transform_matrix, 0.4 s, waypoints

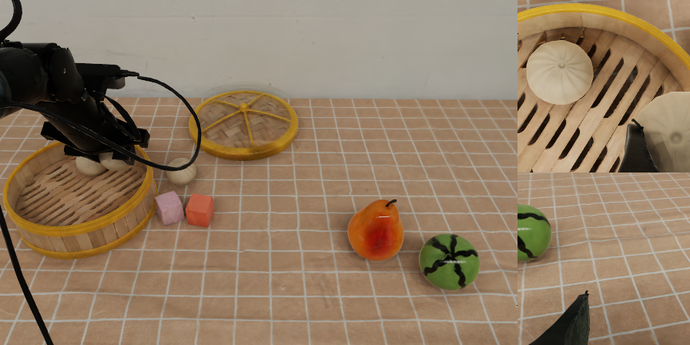R 169 -346 128, 89 -21 -40, -20 -98 6, 100. L 524 239 105, 46 -7 -89, -14 -99 0, 43. Camera 18 29 525, 74 -1 -67, -1 -100 1
right matrix: 0.401 -0.203 0.893 0.169 -0.024 -0.977 -0.211 -0.346 0.916 0.064 -0.397 0.128; gripper: 0.100
left matrix: 0.877 -0.139 0.460 0.524 -0.123 -0.990 -0.066 0.239 0.465 0.001 -0.885 0.105; gripper: 0.043

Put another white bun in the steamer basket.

right matrix: 0.401 -0.203 0.894 0.169 -0.023 -0.977 -0.212 -0.346 0.916 0.065 -0.396 0.129
left matrix: 0.881 -0.081 0.467 0.527 -0.071 -0.997 -0.039 0.263 0.468 0.001 -0.883 0.074; gripper: 0.039
